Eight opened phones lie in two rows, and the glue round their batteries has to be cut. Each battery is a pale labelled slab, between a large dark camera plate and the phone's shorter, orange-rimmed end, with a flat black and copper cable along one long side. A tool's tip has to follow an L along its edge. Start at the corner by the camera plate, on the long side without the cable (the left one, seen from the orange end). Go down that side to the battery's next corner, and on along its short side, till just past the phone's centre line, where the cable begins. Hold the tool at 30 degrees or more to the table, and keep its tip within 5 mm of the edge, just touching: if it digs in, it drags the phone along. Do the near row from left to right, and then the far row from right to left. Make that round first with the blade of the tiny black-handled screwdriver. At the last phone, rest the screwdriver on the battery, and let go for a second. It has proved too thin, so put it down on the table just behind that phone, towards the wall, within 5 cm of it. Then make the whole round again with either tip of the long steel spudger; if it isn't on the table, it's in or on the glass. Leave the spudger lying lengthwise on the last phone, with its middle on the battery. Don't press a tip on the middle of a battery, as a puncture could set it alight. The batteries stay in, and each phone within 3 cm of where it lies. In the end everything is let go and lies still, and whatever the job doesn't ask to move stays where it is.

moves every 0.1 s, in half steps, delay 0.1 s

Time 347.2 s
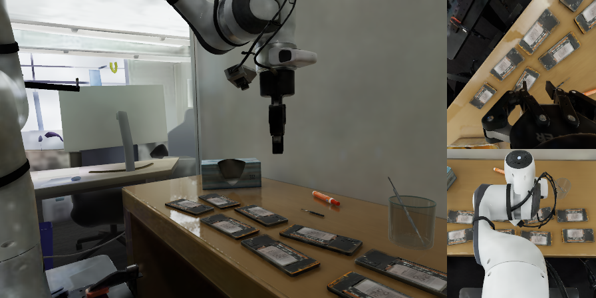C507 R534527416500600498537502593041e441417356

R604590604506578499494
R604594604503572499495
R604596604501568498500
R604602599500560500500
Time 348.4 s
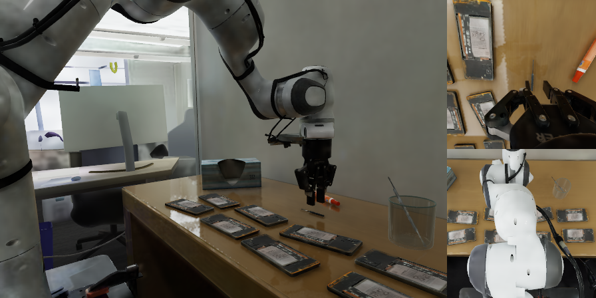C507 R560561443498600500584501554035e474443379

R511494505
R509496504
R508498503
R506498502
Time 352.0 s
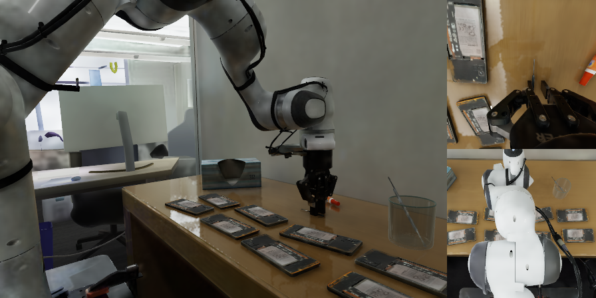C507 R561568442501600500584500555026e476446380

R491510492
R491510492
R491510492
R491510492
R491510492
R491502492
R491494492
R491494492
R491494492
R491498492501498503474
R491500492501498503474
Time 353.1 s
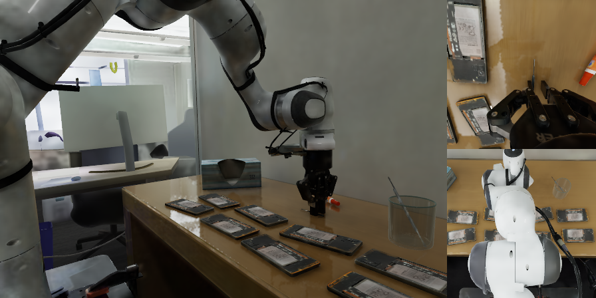C507 R561568442501600500584500555023e475446380

R491500492501500503477
R491500492501500503486
R493500493501500503495
R492500494501500503495
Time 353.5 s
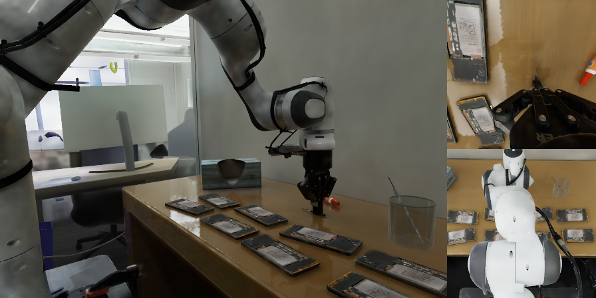C507 R561568442501600500583500555005e475446380

R493500493501500503495
R493500493
R492500494
R493500496
R494500498
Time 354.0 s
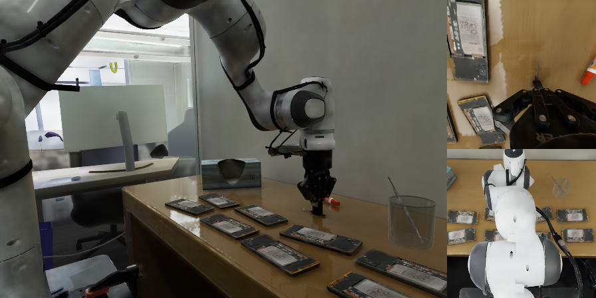C507 R561568441500600500583500555005e475445380

R496500499
R496500502
R496500502
R496500502
R496500502
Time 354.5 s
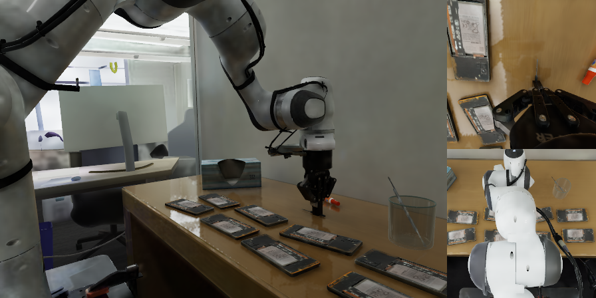C507 R560568441500600500583500555005e475445380

R496500502
R496500502
R498500503
R498500503
hold
R498494503
R498488503
R498478503
R499468502
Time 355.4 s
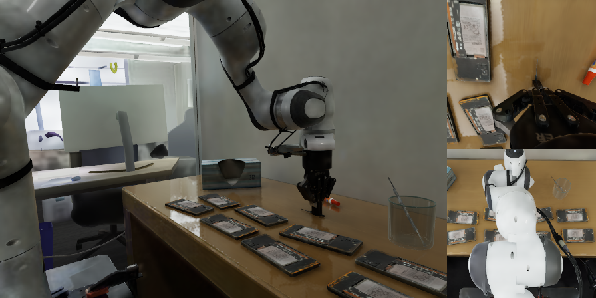C507 R560568441499600500583500555005e475445380

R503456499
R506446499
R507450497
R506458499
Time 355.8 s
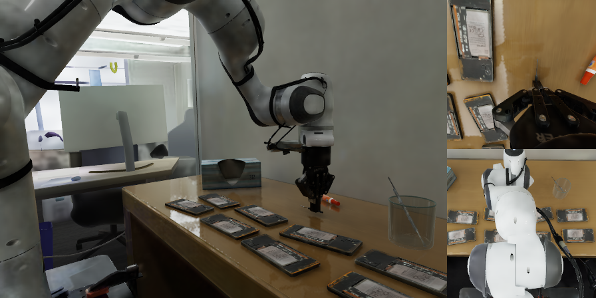C507 R559564441499600500583501555000e474443379

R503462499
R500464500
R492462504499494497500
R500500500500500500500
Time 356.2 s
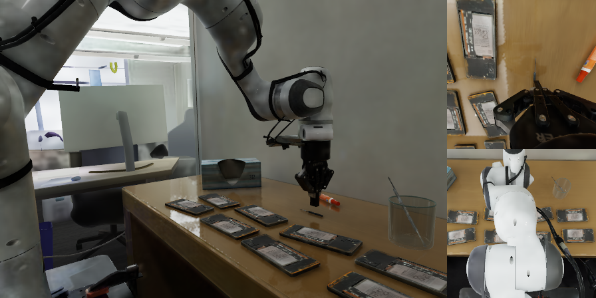C507 R558561442499600501583501556000e473442378

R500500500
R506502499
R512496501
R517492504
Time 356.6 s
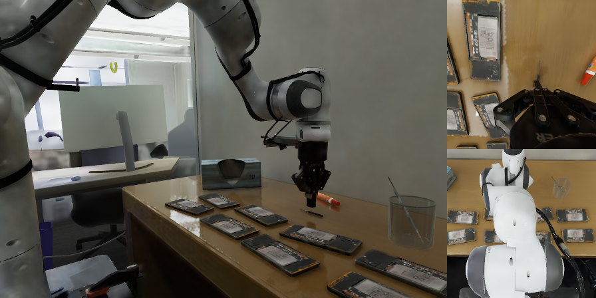C507 R556562441497600500583502556000e473441378

R518490505
R518490505
R519488503501500496514
R521488505501500496512
R524486504502502494522
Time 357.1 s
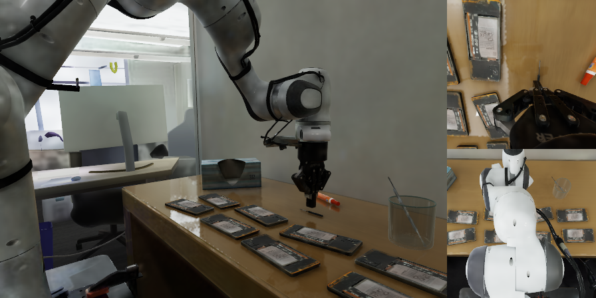C507 R557562441497600500583502556011e473441378

R525486502500502493513
R523488501500502493521
R525488502500502493513
R522490503499502494509
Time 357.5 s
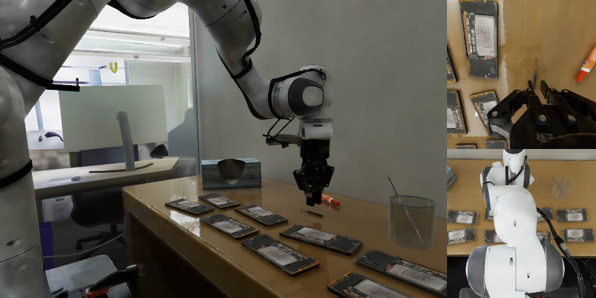C507 R559560441499600501583501555029e473441378

R521492502499502494500
R516494501499502494500
R513496502
R512498503
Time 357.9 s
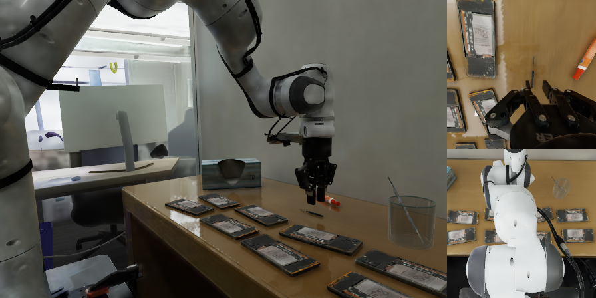C507 R560560441499600501584500555033e473441378

R512498503
R511498502
R508500503
R506502502
R504502501
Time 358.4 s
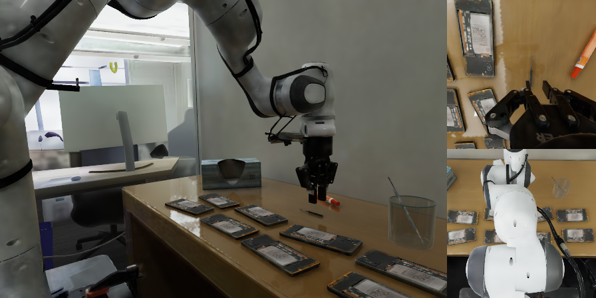C507 R561559441501600501584499554033e473441378

R503504499
R503504499
hold
hold
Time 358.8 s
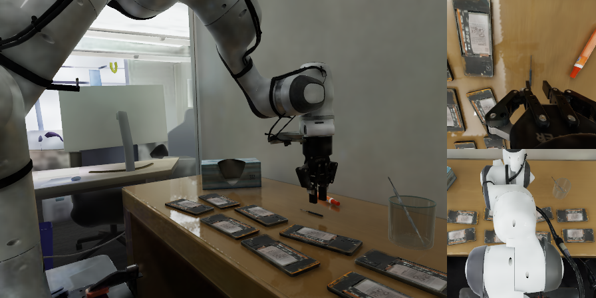C507 R561559441501600501584498554033e473441379

hold
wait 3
R499504502
R497512501
R497520501
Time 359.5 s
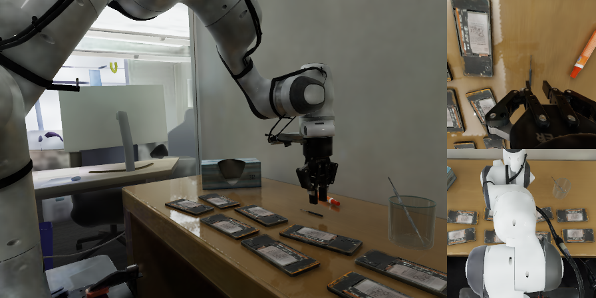C507 R561560441501600501584498554033e473442379

R496528499
R493528500499500502494
R491528499499500502494
R491522499499500502494
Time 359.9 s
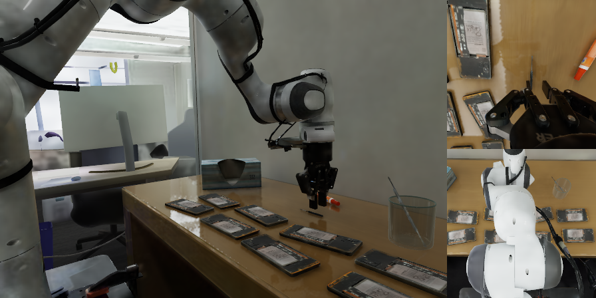C507 R561564441501600500584499554027e474443379

R491516499
R493512500
R494508498
R494506498
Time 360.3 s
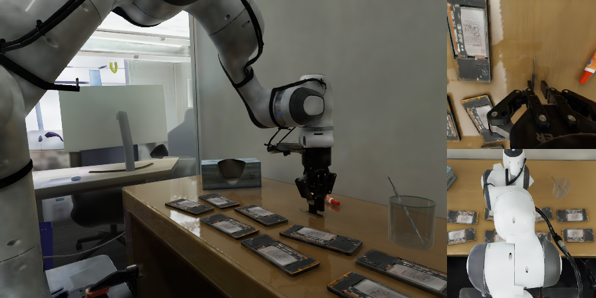C507 R560566442500600500584500554026e474444380

R495506497
R495506497
R495506497
R495506497
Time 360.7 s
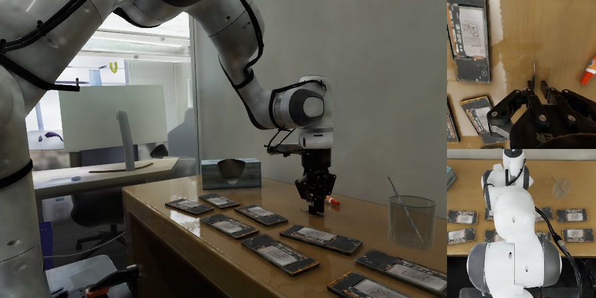C507 R560567442500600500584500554026e475445380

R495506497
R495506497
R495504497
R495502497
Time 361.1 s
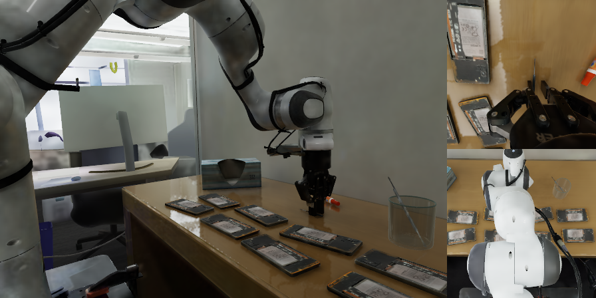C507 R560568442501600500584499554026e475445380

R495502497
R495502497
R495502497
R495502497
R495502497
R495502497
R495502497
R495502497
R495502497
R495502497
R495502497
R495502497
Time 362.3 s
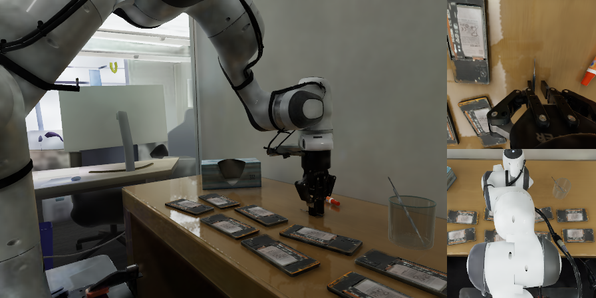C507 R560568442501600500584499554026e475445380

R495502497
R495502497
R495498497
R495492497
R497492498
R497492498
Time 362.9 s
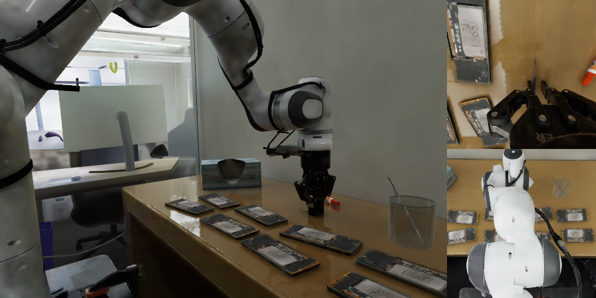C507 R560568441501600500584499554026e474445380

R498494499499498502474
R500496500499498502474
R500496500499498502477
R502494501500498500486
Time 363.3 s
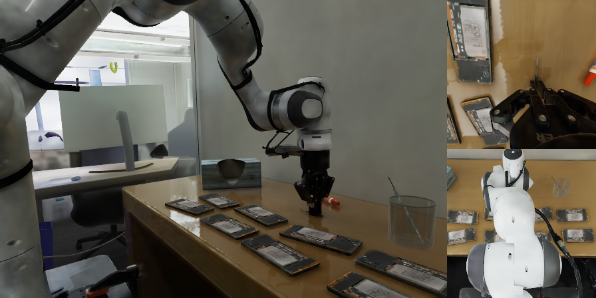C507 R559568441501600500584499554005e474444380

R503494502500500500495
R503494502500500500495
R503494502500500500495
R503494502
R503494502
R503494502
R503494502
R503494502
R503494502
R503494502
R503494502
R503494502
R503494502
R503494502
R503496502
hold
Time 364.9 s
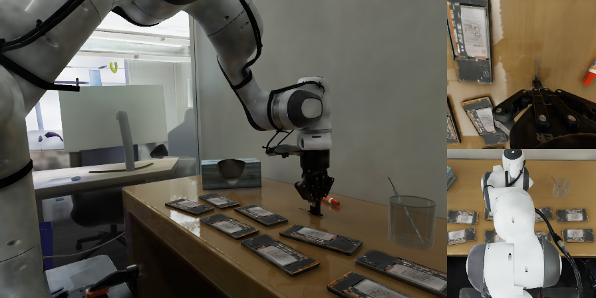C507 R559567441501600500584499555005e474444380

hold
hold
hold
hold
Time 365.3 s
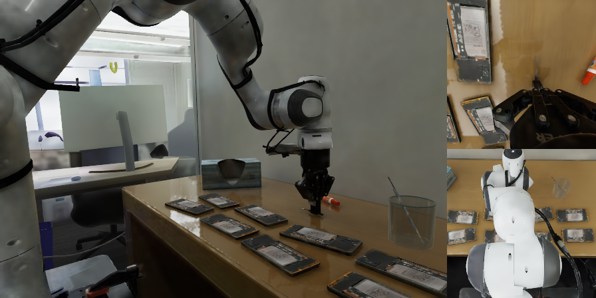C507 R559567441501600500584499554005e474444380

R500496500
R500490500
R500480500
R500472500
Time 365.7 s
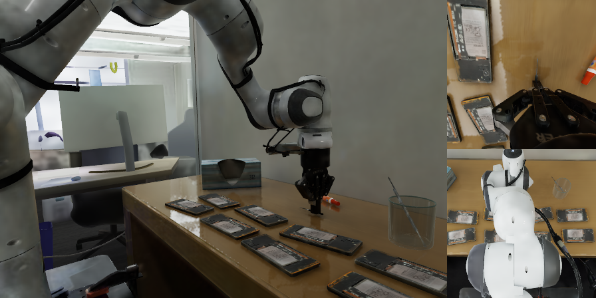C507 R559566441501600500584500554005e474444380

R498464499
R498458499
R497466498
R497476498
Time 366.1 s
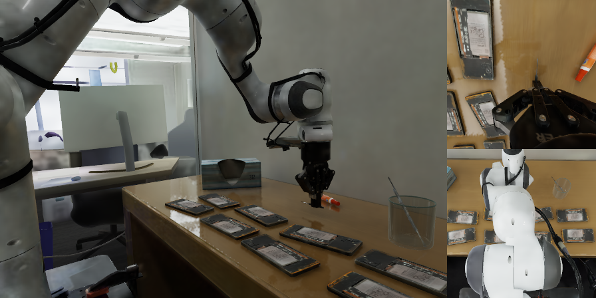C507 R560561441501600500584499554005e473442379

R493482500
R490484500502498501495
R483482503502494501495
R477478506502490501495
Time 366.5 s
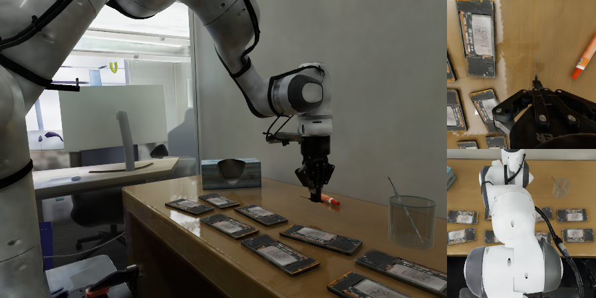C507 R559558442501600500584499555005e472441379

R470478509502484501495
R464480510501476503495
R462484510501470503495
R461488512502464501495
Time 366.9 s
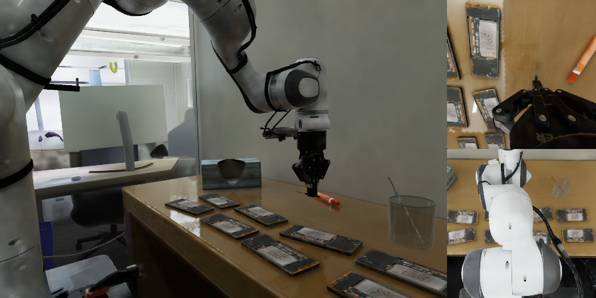C507 R557555444500600500579500561005e470439379

R462490513502458501495
R462492513502454501495
R464494517502450501495
R466494518502446501495
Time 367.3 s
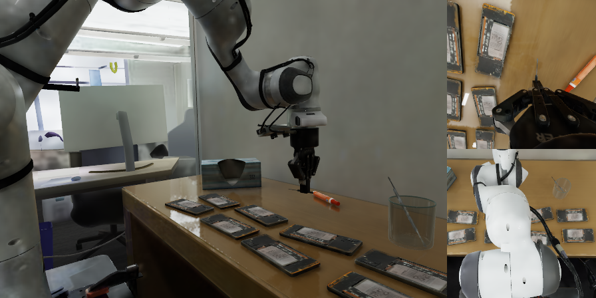C507 R553554448500600500565500576005e469438379

R467496521502442501495
R465496523502438501495
R464496524502434501495
R463496526502430501495
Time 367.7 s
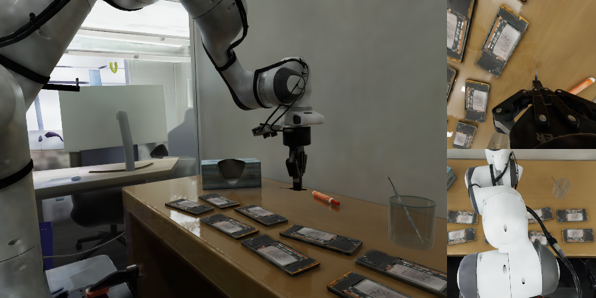C507 R549553453501600499541500591005e468438379

R461496529502426501495
R462498532501424503495
R459498532501422503495
R458500534502420501495
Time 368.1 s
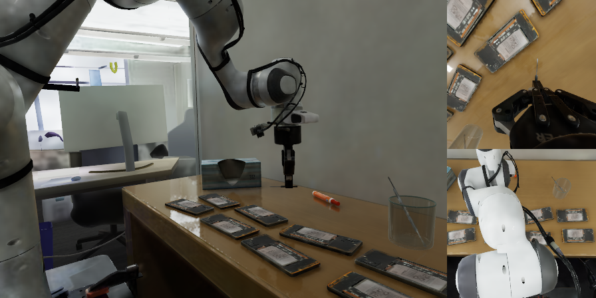C507 R543552458501600499506501600005e468438380

R457500539503418502495
R453502538503416502495
R448504537502414501495
R445508538502412501495
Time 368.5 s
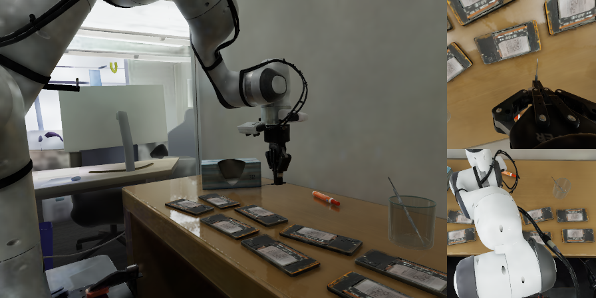C507 R537551465501600499466501594005e467438380

R439508536501412503495
R438510535502410504495
R434510533502410504495
R434510530503410502495
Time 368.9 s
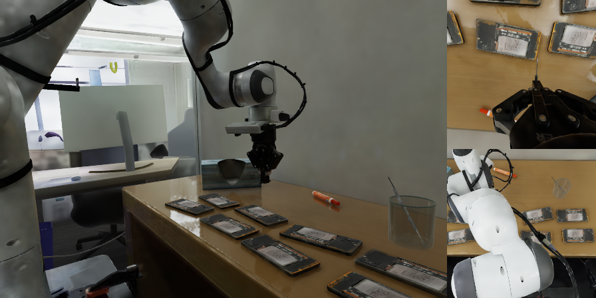C507 R527552471500600499429501570005e466437381

R430510525503410502495
R428510521503410502495
R426504517509410497495
R425500515517410492495
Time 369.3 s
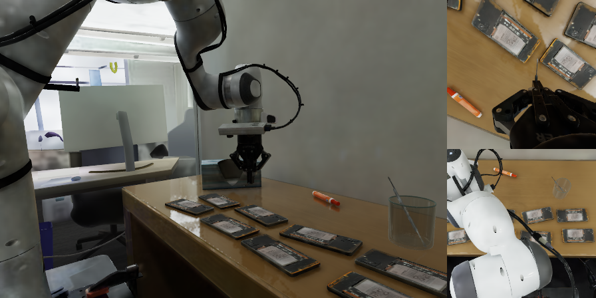C507 R516553476499600498406500533005e465436380

R424492509528410490495
R423488499534410489495
R424484487536412490495
R424484480536414493495
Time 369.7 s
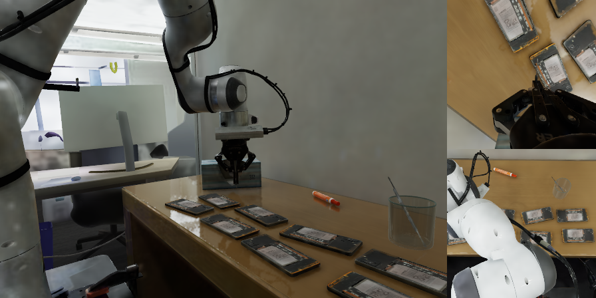C507 R505553479500599511401502488005e464433376

R425484478536418497495
R428484478536420500495
R432484479537424503495
R439484480537428503495
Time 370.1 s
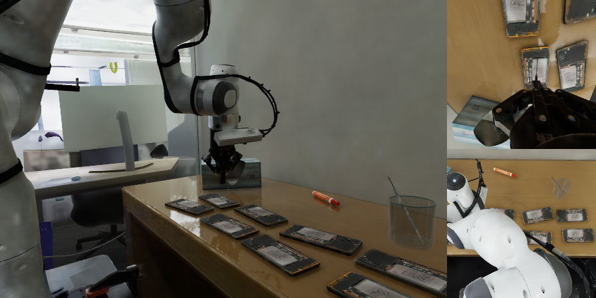C507 R494552476491597523414504449005e465429367

R444486484537432506495
R446490490535434509495
R449492497535438512495
R451492501533442515495
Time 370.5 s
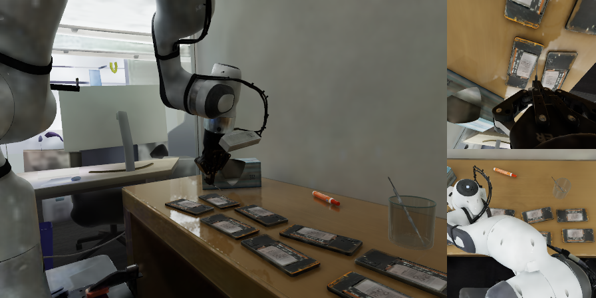C507 R485551471476593529439509422005e471431357

R453492502529446517495
R454492503527448518495
R459492506525454517495
R464490510523458516495
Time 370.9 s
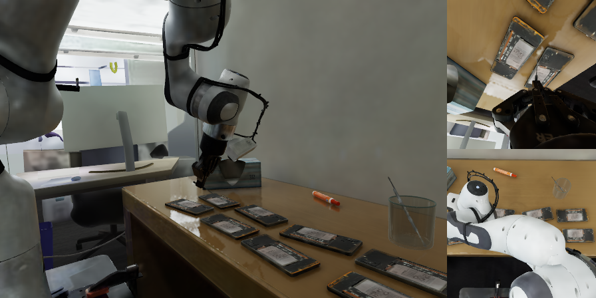C507 R478553469463588528457511410005e477436352

R471490514520464513495
R474492516519468511495
R478496519518474510495
R479500520516478508495
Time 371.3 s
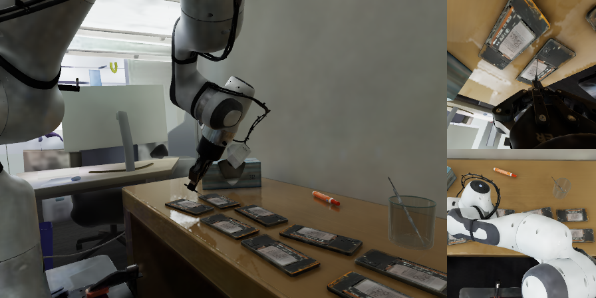C507 R472554468453584525472513405005e483441350

R487504520514486505495
R493506522512490503495
R500506522510494500495
R505504521510496500495
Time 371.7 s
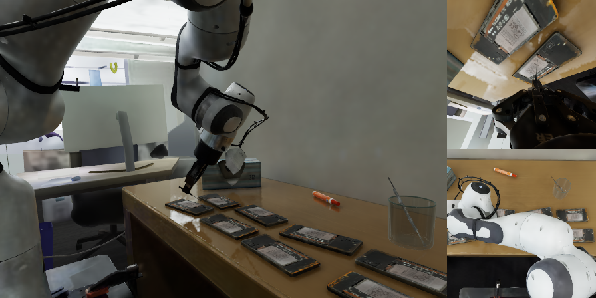C507 R468556468448582524477514404005e486445350

R511500519508498498495
R514496519509498497495
R515494520509500497495
R514494519509500497495
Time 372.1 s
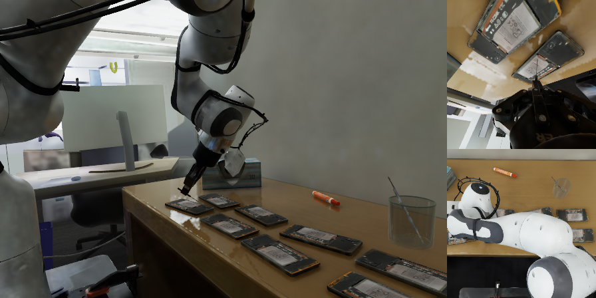C507 R468557468448582524477514404005e486446350

R514494519509500497495
R512494518508500498495
R509496516507500497495
R504498512
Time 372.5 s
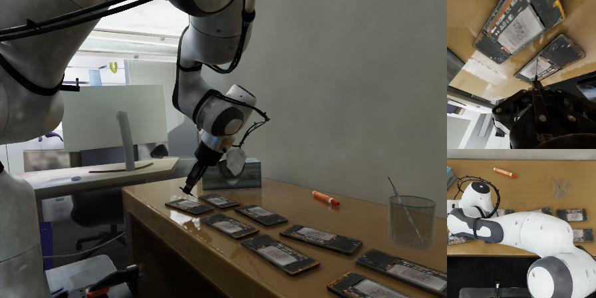C507 R470556470449582526478517404005e486446350

R500500507
hold
hold
hold
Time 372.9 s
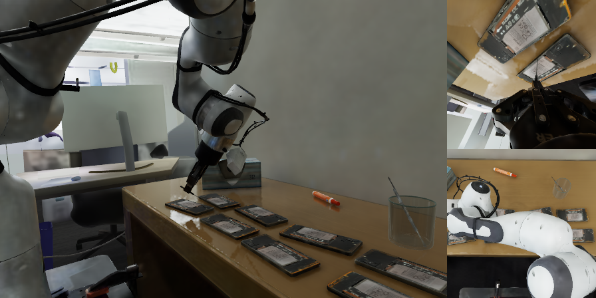C507 R470556471449582527478518404005e487446350

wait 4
R499500497499500502495
hold
R499502497498502503495
R498502496
R498502496497502505495
R497500498496502507495
R497500498494502506495
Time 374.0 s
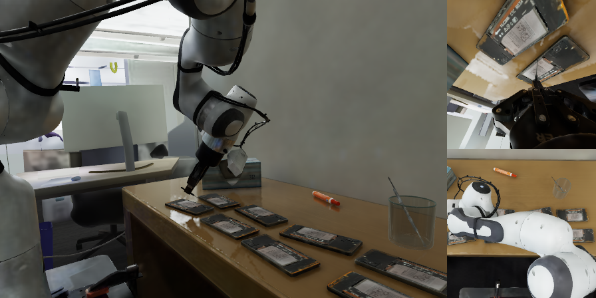C507 R470557470449582527477518404005e487447350

R497498498494502506495
R497496498493502507495
R497496498493502507495
R498496499493502507495
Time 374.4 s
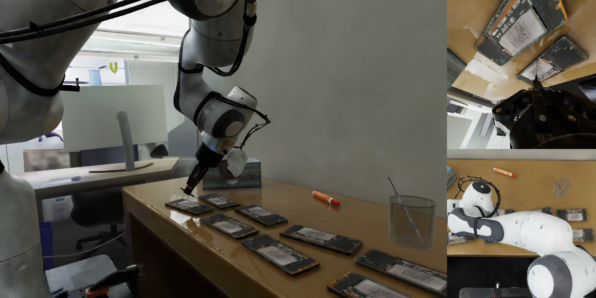C507 R470557470448581526477515404005e487447351

R498500499496502507495
R498500499497502505495
R499502497
R499502497498500503495
